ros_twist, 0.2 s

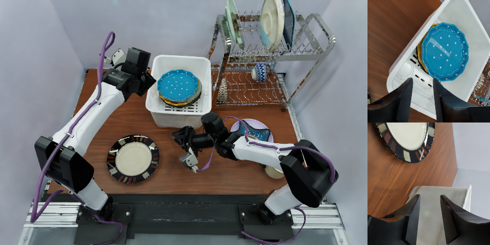R 264 44 139, 4 90 -42, 28 40 87, 30. L 427 156 272, 75 9 -66, 52 -69 50, 30. Camera -114 27 875, 52 -2 -85, 0 -100 2

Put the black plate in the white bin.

right_twist: {linear: {x: -0.134, y: 0.046, z: -0.181}, angular: {x: 0.01, y: -0.12, z: 0.46}}
right_gripper: {position: 0.030}
left_twist: {linear: {x: -0.033, y: 0.057, z: 0.055}, angular: {x: 0.10, y: -0.13, z: -0.01}}
left_gripper: {position: 0.030}
